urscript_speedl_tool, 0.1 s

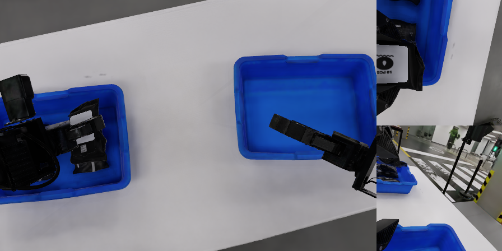R 167 839 254, -77 38 52, 51 85 14, 92. L -212 932 275, 26 84 47, 92 -36 14, 64. Camera 1060, 0 96 28, 100 0 0

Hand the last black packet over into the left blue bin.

speedl(in_tool([0.017, -0.002, -0.015, -0.04, 0.06, -0.04]), a=5) # right
rq_move(29) # right
speedl(in_tool([-0.021, -0.081, 0.047, 0.60, -0.02, 0.34]), a=5) # left
rq_move(113) # left
